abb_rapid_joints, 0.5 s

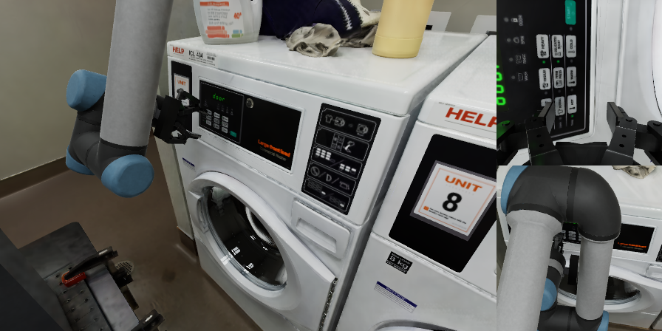R joints -180 -7 122 -262 -91 91, 515 129 -170, 84 -2 -55, -55 1 -84, 55. Camera 140 -415 140, 59 57 -57, 68 -73 -3
MoveAbsJ [-180.0,-7.2,122.5,-262.4,-91.2,90.5], vmax, fine, tool0;
g_MoveTo 55.2;

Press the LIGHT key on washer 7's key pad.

MoveAbsJ [-180.0,-7.8,121.4,-261.0,-91.2,90.5], vmax, fine, tool0;
g_MoveTo 55.4;
